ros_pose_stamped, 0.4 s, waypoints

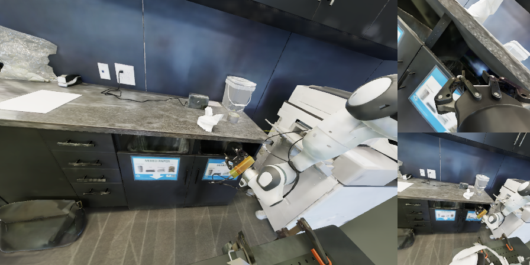R 661 -54 -110, 97 25 -1, 18 -70 69, 58. Camera 119 343 380, 81 -25 -53, -18 -97 18
pose: {position: {x: 0.6610, y: -0.0543, z: -0.1097}, orientation: {x: 0.621, y: 0.345, z: 0.680, w: 0.180}}
gripper: {position: 0.0578}

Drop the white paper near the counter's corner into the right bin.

pose: {position: {x: 0.6452, y: -0.0609, z: -0.1067}, orientation: {x: 0.617, y: 0.348, z: 0.681, w: 0.186}}
gripper: {position: 0.0584}
